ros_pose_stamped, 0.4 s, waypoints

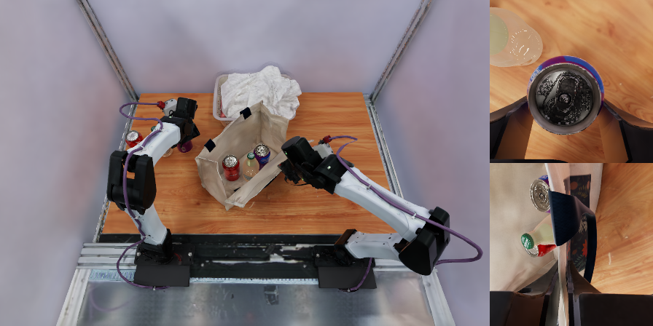R 247 -94 205, 66 14 -74, -56 -57 -60, 5. L 420 279 119, 55 36 -75, 56 -83 0, 65. Camera -184 13 970, 50 2 -87, 1 -100 -2
right_pose: {position: {x: 0.2470, y: -0.0939, z: 0.2051}, orientation: {x: -0.840, y: 0.407, z: -0.285, w: 0.220}}
right_gripper: {position: 0.0045}
left_pose: {position: {x: 0.4201, y: 0.2785, z: 0.1189}, orientation: {x: -0.896, y: -0.272, z: -0.337, w: 0.101}}
left_gripper: {position: 0.0647}

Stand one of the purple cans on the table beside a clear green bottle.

right_pose: {position: {x: 0.2472, y: -0.0938, z: 0.2051}, orientation: {x: -0.839, y: 0.407, z: -0.285, w: 0.220}}
right_gripper: {position: 0.0000}
left_pose: {position: {x: 0.4219, y: 0.2816, z: 0.0821}, orientation: {x: -0.897, y: -0.272, z: -0.334, w: 0.103}}
left_gripper: {position: 0.0239}
